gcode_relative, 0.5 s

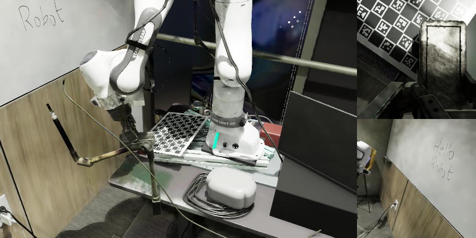R 278 188 107, -30 -21 -93, -57 82 0, 45. Camera -249 947 790, 36 -76 -55, -90 -43 0

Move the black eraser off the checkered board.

G91 G1 X-1.5 Y26.5 Z-60.0 A-0.3 B-0.5 C-4.3 S4.3
